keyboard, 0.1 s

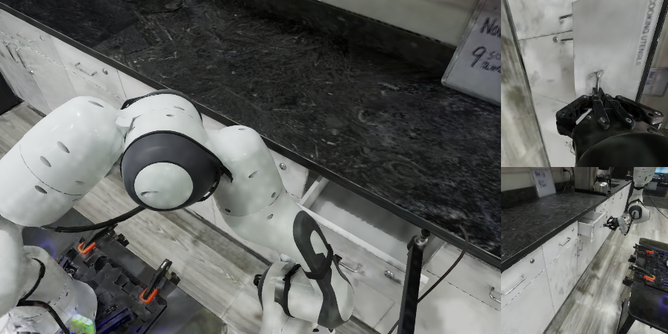R 222 916 433, 52 45 73, 27 -89 36, 8. Camera 790, 0 77 63, 100 0 0

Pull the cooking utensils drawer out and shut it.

> d7 w10 x8
